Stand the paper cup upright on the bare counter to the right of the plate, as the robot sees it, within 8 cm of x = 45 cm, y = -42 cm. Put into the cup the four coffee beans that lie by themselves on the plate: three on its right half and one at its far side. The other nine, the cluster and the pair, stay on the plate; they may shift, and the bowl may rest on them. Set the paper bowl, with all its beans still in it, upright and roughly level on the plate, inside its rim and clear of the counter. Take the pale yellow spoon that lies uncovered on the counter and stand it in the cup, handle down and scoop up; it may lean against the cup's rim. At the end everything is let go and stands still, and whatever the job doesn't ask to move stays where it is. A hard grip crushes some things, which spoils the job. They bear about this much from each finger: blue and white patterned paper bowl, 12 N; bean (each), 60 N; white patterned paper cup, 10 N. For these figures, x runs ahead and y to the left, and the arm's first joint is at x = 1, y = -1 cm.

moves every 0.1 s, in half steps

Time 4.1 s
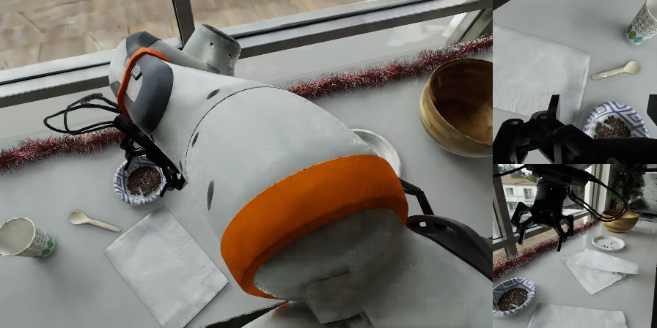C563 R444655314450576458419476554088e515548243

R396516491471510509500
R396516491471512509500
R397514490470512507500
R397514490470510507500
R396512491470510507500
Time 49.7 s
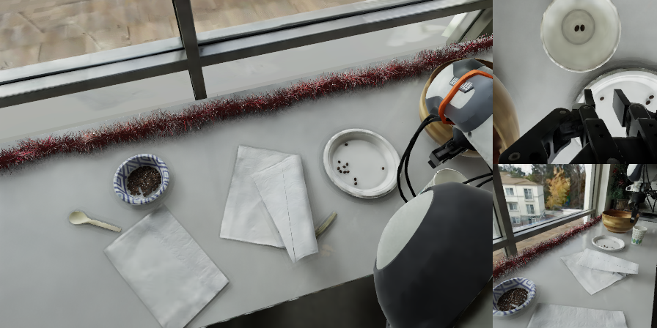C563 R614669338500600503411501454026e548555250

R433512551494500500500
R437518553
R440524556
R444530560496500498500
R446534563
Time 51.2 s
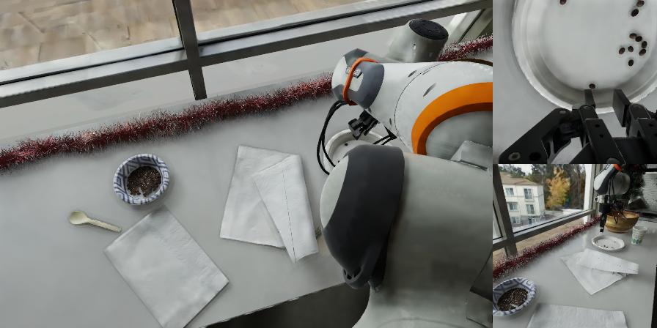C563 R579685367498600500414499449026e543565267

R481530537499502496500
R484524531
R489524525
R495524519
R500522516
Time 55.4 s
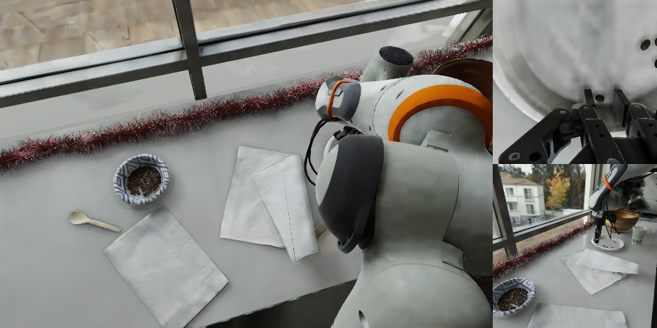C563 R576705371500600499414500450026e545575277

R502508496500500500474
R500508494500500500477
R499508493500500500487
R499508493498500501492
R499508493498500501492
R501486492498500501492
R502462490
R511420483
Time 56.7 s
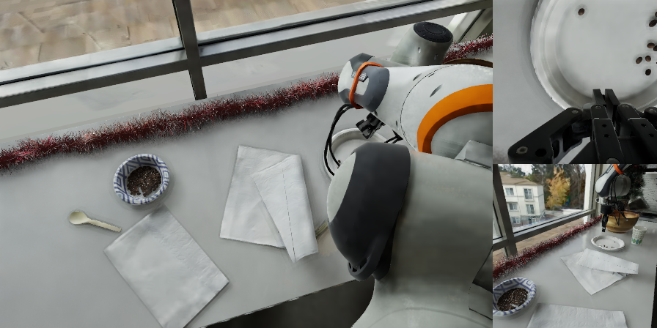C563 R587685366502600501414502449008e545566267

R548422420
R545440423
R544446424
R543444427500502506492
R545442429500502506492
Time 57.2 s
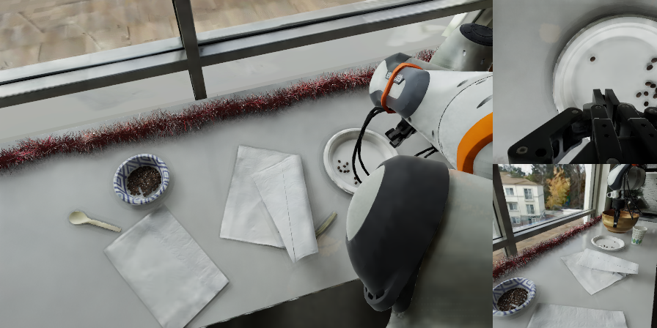C563 R599677354503600500414502449008e547560260

R545438429500500506492
R545440429500500506492
R543444430500500506492
R543452430500502506492
R545460429501502507492
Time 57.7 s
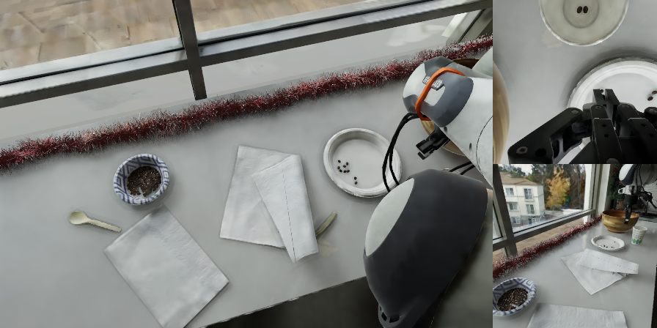C563 R612672343503600500414503449008e548557254

R546468430501502507492
R546474430501500507492
R526476450501500507492
R519482458501500507492
R514484464501500507492
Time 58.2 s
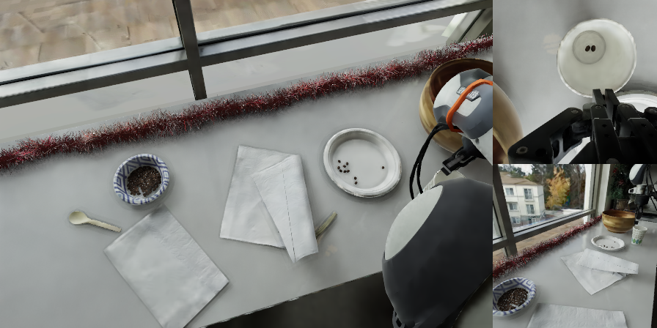C563 R623671332502600500414502449008e550556250

R516484466
R511484473
R507490481
R500494487
R496498493
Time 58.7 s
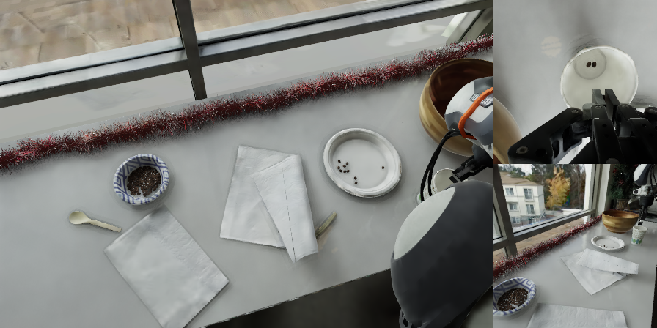C563 R626673327501600499414501449008e551556250

R497502497
R500504497
R503504500
R504506499
R503502503
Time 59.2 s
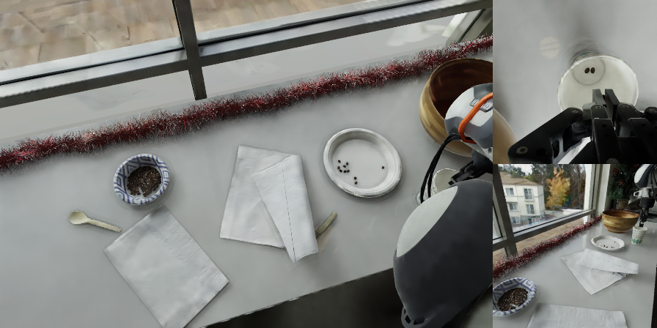C563 R627675325501600498414500449008e552556250

R501496504
R498492507
R499488508
R496488508
R496488508
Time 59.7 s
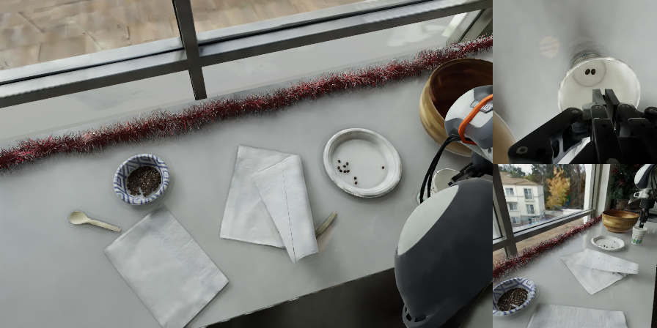C563 R627676325500600499414500449008e552556250

R498488507
R501488504
R501488504
R500490503
R497492500
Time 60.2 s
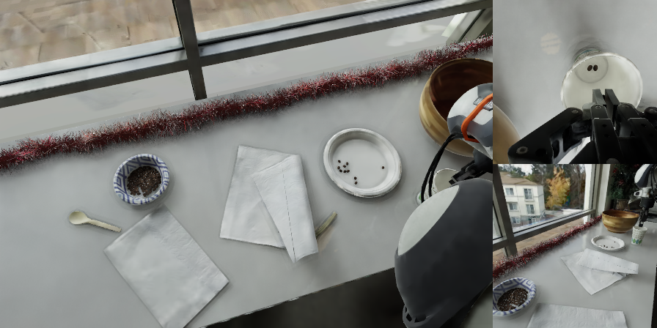C563 R627675327500600501414500449008e552556250

R496496498
R495498497
R496500495
R496500495
R496500495
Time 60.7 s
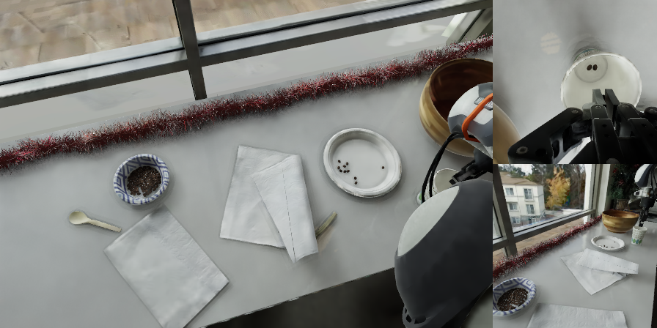C563 R627675326500600500414500449008e552556250

hold
hold
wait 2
R500522500
R499542498
R499560498
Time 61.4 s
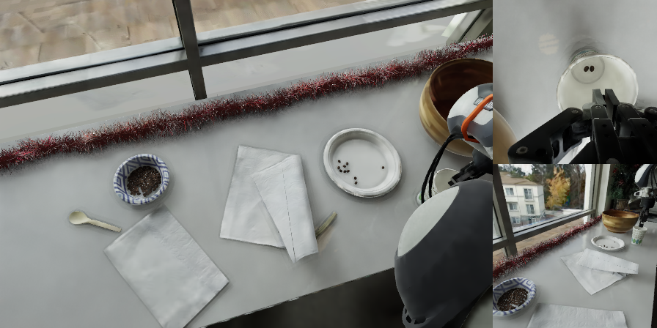C563 R626676325499600499414499449008e553556250

R503572503
R506570508
R508562509
R507544512
R507528512
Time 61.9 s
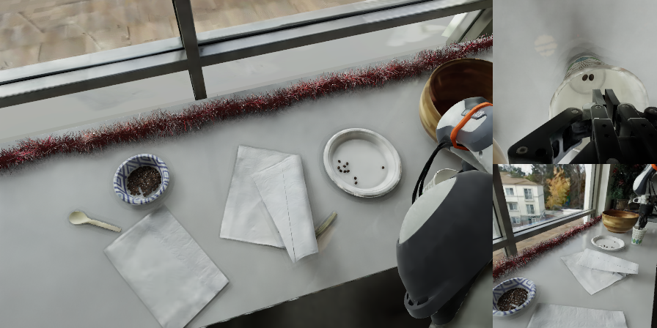C563 R626685325498600498414498449008e554559253

R507518512503502495514
R507514512503500495512
R505514512503500497511
R502514509
R501480507
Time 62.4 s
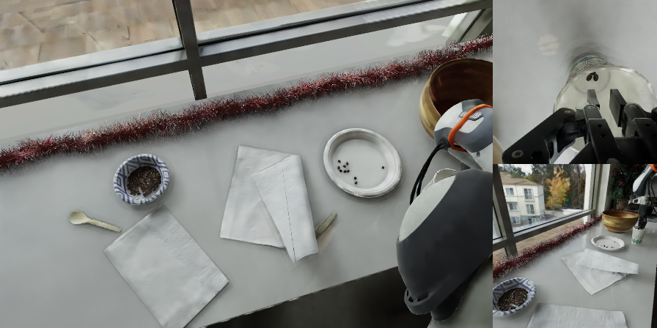C563 R627686326499600500414499449020e555559253

R501442504
R492402512502498499507
R480370514500494500507
R457384526497484500505
R440412535496474501500
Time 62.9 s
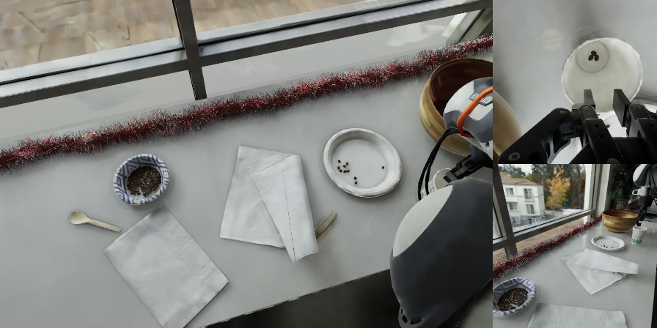C563 R624672331500600503416502446027e551556250

R429454544494466500500
R426486546494462500500
R429508546494460500500
R435520544494456500500
R444538542493454498500
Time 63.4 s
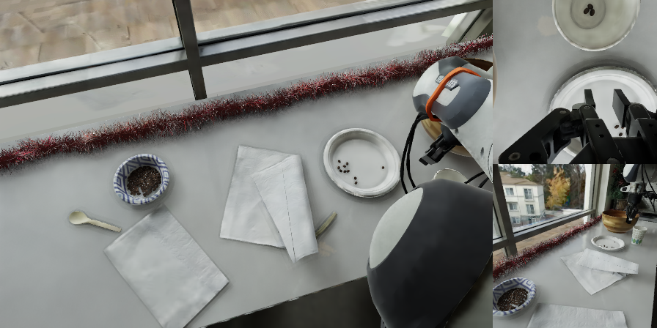C563 R609670341499600502431501428026e547555251

R451552541495452497500
R459564542495452497500
R464570541497452497500
R482550528497466497500
R489548525497470497500
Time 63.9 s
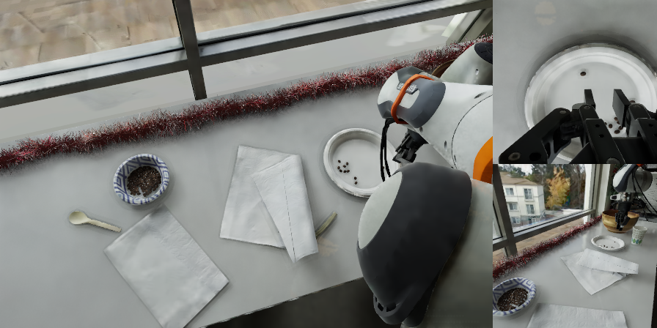C563 R600682348498600501452500412026e548559257

R494542521497474497500
R495540522499476496500
R498530520499482496500
R502528514497486497500
R505524512497490497500
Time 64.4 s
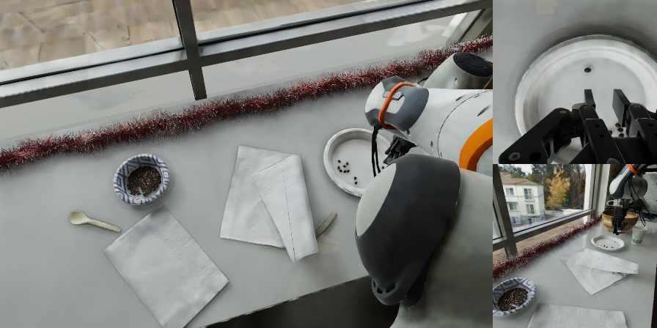C563 R597689350499600501462500407026e549562261

R509522511497492497500
R509520511499494496500
R508518509500494497500
R508516509499494498500
R506516508
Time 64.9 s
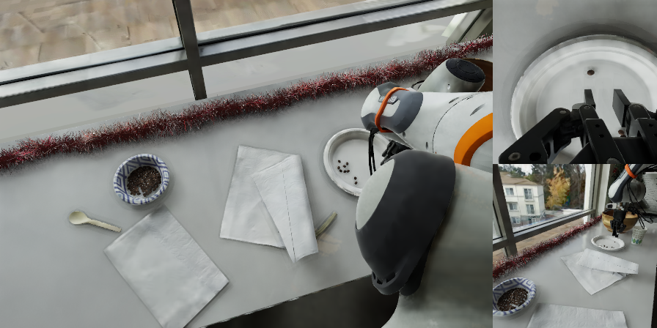C563 R597694351499600500464500407026e550564263

R506514508
R508508509
R509504508
R509498508
R509496508
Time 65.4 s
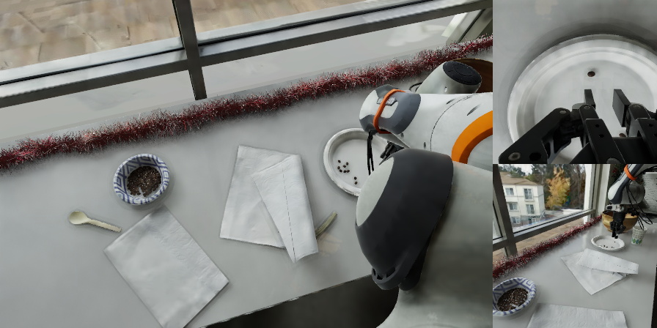C563 R596695351499600500465500406026e550565264

R509496508
R508496506
R507498505
R504500502
hold
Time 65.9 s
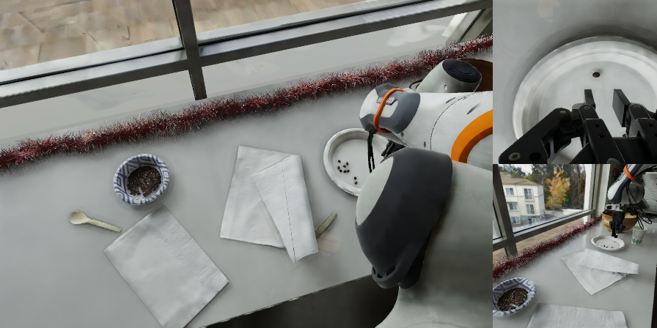C563 R597695352500600501466500406026e551565264

hold
R502500496
R502498496
R500498497
hold
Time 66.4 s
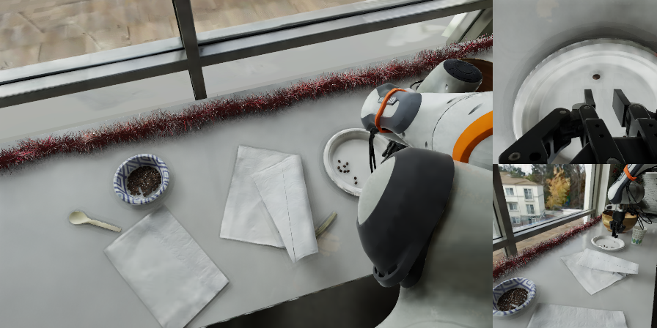C563 R598695352500600500466500406026e551565264

hold
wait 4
R507520496
R515540496
R515554496
R516562500
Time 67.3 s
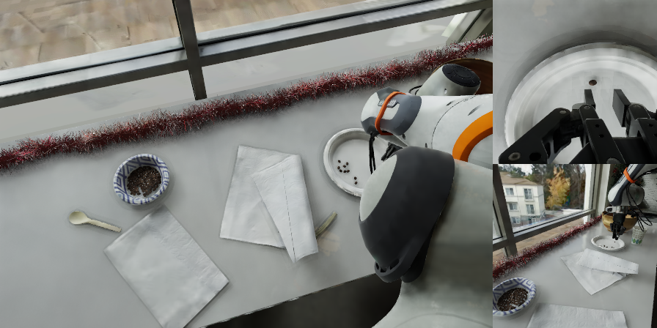C563 R598699350499600498465498406026e552567266

R512554505
R511544509
R509526511505498496500
R509512511505498496500
R508508509505498496500
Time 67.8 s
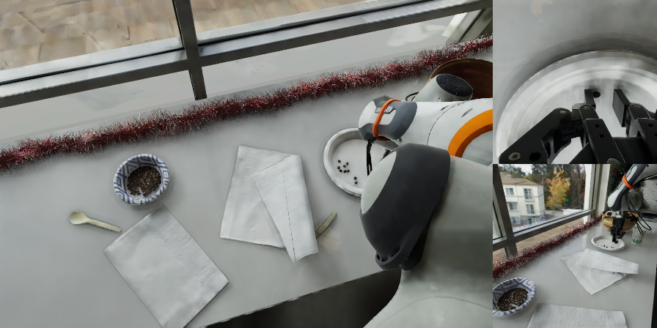C563 R599705350499600498465498406026e554570268

R506510508505498496500
R506508508
R506508508
R504510505503498497474
R501510502502498499474
R500508497500498500477
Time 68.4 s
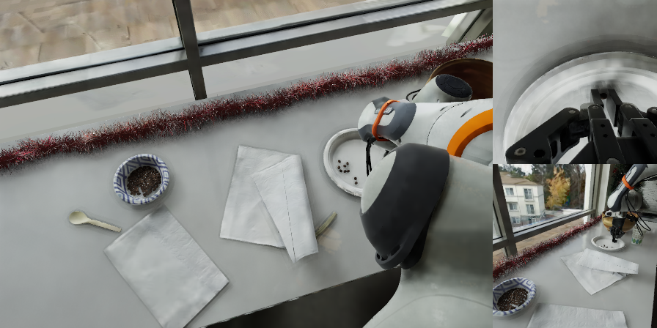C563 R600705352500600500466500406010e554570268

R499508496500498500487
R499508496500500500492
R499508496500500500492
R500484494500500500492
R502460490
R507416486
R513372481
R521336466
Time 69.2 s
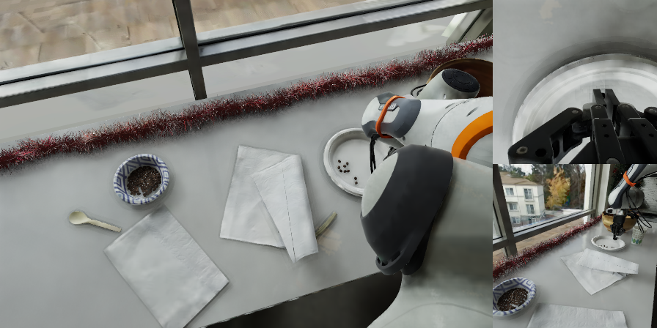C563 R602698352501600501466502406008e553567266

R516362466
R518360456
R523376447
R530380436
R540398427
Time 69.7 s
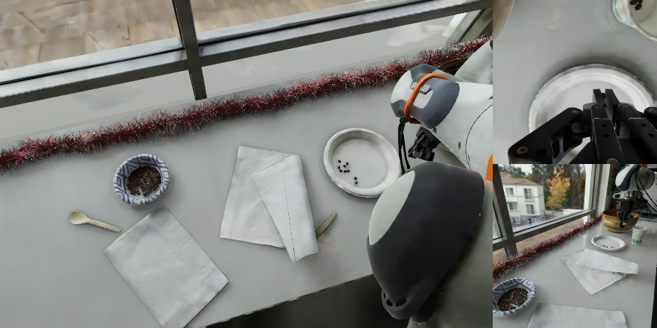C563 R609677347502600501466502406008e550559256

R547416422
R548444418
R546464417498500507492
R524478435498500507492
R518484443498500507492
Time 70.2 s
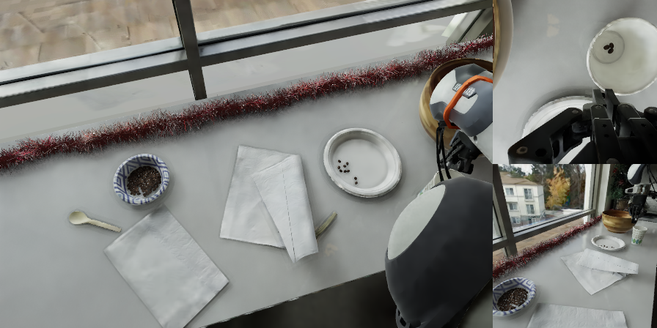C563 R622671336503600500466501406008e551556251

R510486450501500507492
R510486453501500507492
R507486458502502506492
R500492466502502506492
R494496474
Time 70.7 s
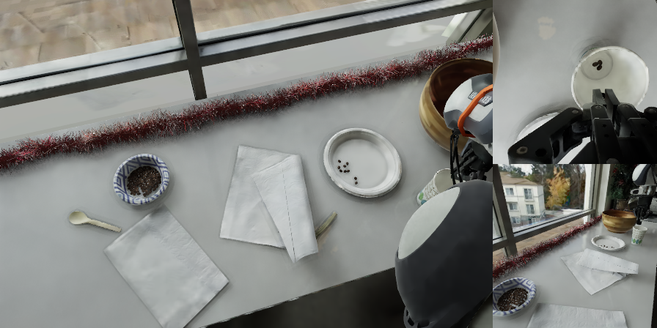C563 R627672329502600499467499406008e553556250

R492500481
R493500485
R494502487
R497504487
R498506488
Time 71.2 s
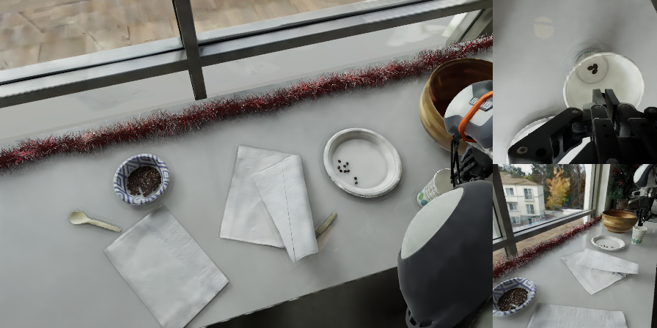C563 R627674327501600498467499406008e553556250

R498504491
R495498494
R493494495
R492490496
R492490496
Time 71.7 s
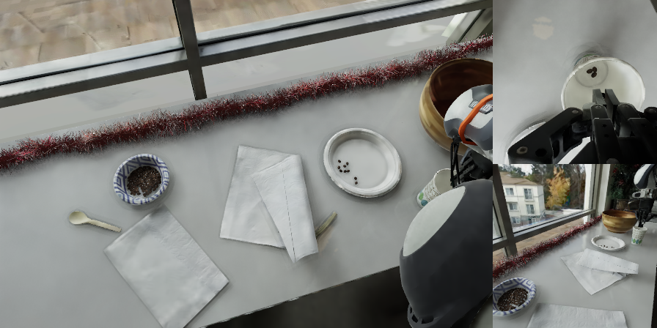C563 R628676327501600498467499406008e554557250

R492490496
R492490496
R493490495
R493490495
R493490495
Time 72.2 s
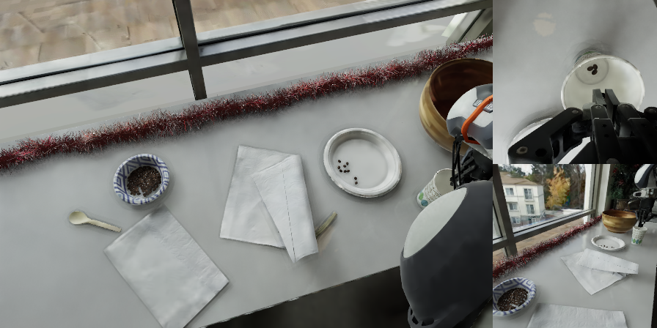C563 R627675327500600500466500406008e553556249

R495492497
R497496497
hold
hold
hold
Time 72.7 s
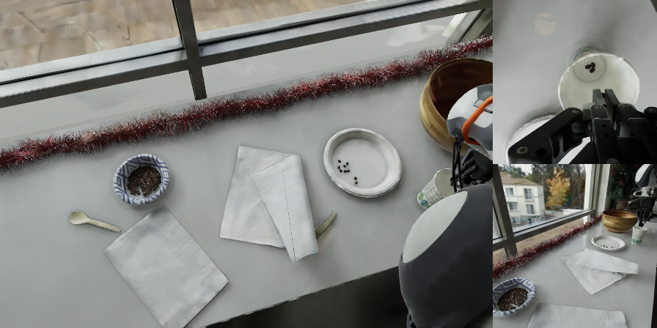C563 R627674326500600500466500406008e553556249

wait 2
R501522504
R501544504
R502560506
R504572507
R504566507
R505554509
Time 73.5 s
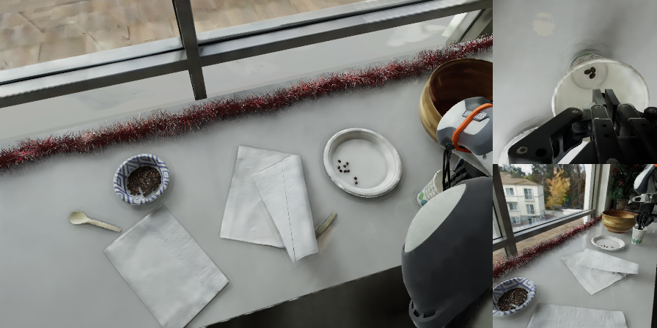C563 R626683325500600500466500406008e555558251

R503534510
R503520510
R503510510500500500514
R503508510500500500512
R503508510500500500511
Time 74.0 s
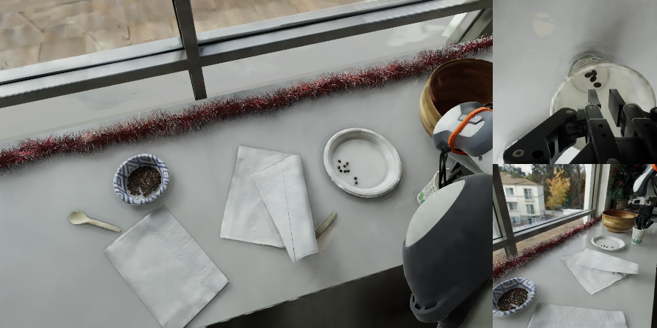C563 R626686325500600500466500406019e555559252

R503508510
R503476510
R503442510
R490398513
R471364512
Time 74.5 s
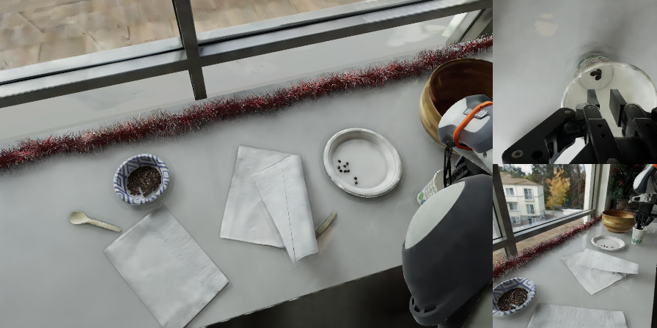C563 R627680327500600501466501406020e554558251

R439358515
R412368516
R426412508
R448452497
R475482482494504500500
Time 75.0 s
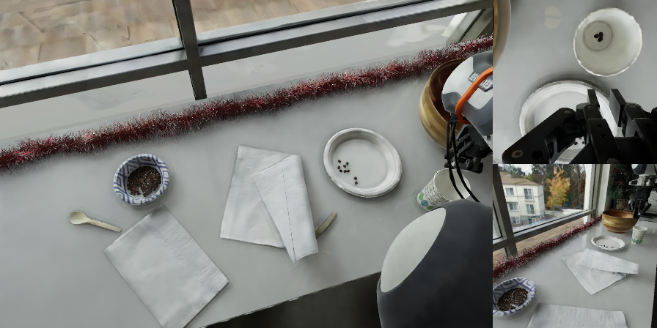C563 R617661333499600503468503405020e547552245

R489498475493504498500
R494500477493504498500
R496494480494504500500
R497490487
R498490491
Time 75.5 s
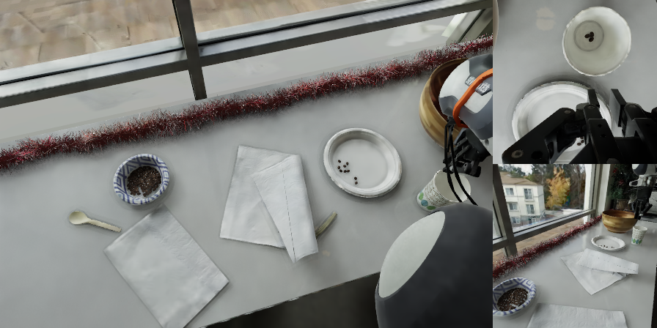C563 R616661330499600500466500406020e546551244

R500494497
hold
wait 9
R493506511e502502506
R467514533500504506500e503508519
R426530565496508511500e504516536
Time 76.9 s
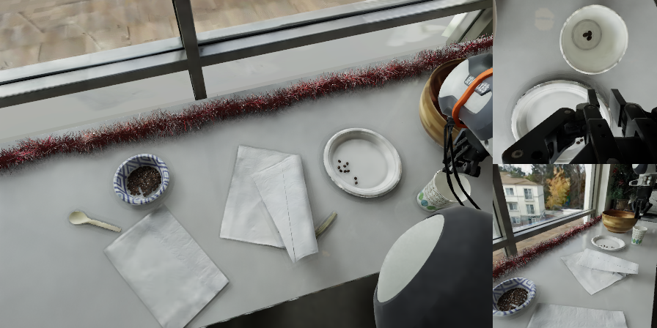C563 R614661331499600499465499406020e546552245

R373546604495514519500e503528560
R318562637492520528500e503542584
R269576657486524533500e499556605
R326558620488518526500e501548585
R300564616483520530500e496558595
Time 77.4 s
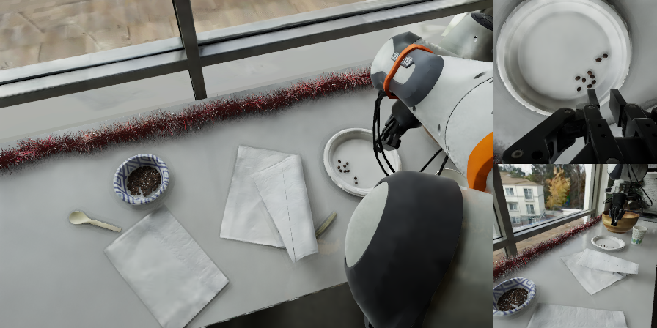C563 R580672351484599494457487411020e544557256

R260568610477526535500e488568601
R310548584481522527500e490556579
R260556584475522529500e477570590
R216558569465524532500e466582596
R277542552471518527500e472568576
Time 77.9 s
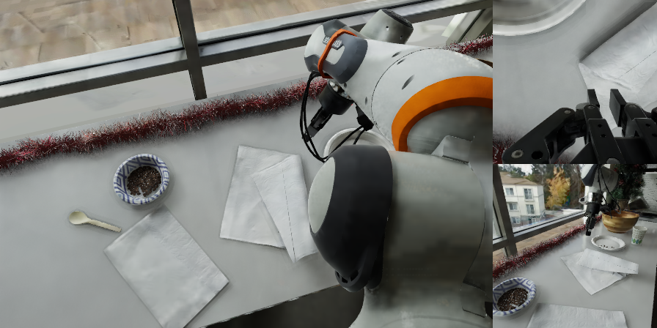C563 R536683363465592482449465421020e540567270

R242546541463518528500e460580583
R220542521456520529500e450590584
R286528515465518524500e462572563
R266528501461516522500e452580564
R262520483456514522500e447582558
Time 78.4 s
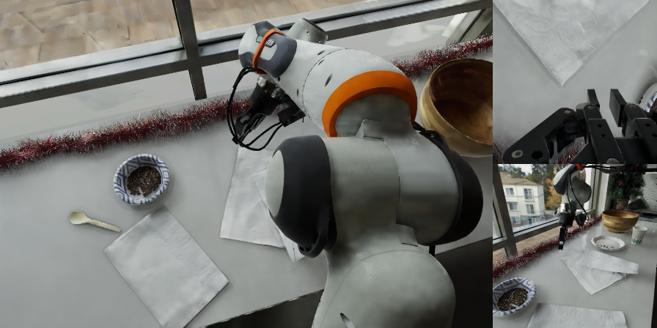C563 R490690363450579465449441437020e531579282

R249512468451514523500e443586556
R266508464453512519500e440586550
R310506466459510513500e448576541
R374502480471508509500e463558528
R435496497482506507500e481540518
